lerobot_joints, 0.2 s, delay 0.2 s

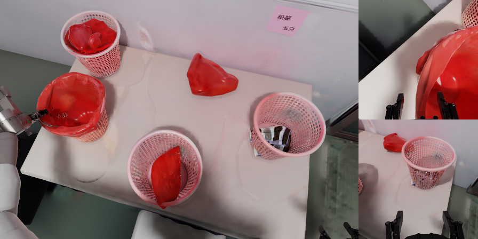R joints -40 15 61 -119 9 23 71, 266 -442 429, 77 30 -56, 37 -93 2, 70. L joints -16 53 2 -50 -78 46 19, 428 700 261, 45 25 -86, 72 -67 19, 59. Camera 153 9 1256, 38 10 -92, 25 -97 0
{"right_j1.pos": -40.0, "right_j2.pos": 15.1, "right_j3.pos": 61.1, "right_j4.pos": -118.8, "right_j5.pos": 8.7, "right_j6.pos": 23.4, "right_j7.pos": 71.3, "right_grip.pos": 100, "left_j1.pos": -15.6, "left_j2.pos": 52.6, "left_j3.pos": 1.6, "left_j4.pos": -49.6, "left_j5.pos": -78.4, "left_j6.pos": 45.5, "left_j7.pos": 18.5, "left_grip.pos": 83}

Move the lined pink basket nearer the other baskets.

{"right_j1.pos": -40.0, "right_j2.pos": 15.1, "right_j3.pos": 61.1, "right_j4.pos": -118.8, "right_j5.pos": 8.7, "right_j6.pos": 23.4, "right_j7.pos": 71.3, "right_grip.pos": 100, "left_j1.pos": -17.3, "left_j2.pos": 52.0, "left_j3.pos": 3.1, "left_j4.pos": -47.6, "left_j5.pos": -77.2, "left_j6.pos": 45.2, "left_j7.pos": 17.7, "left_grip.pos": 63}
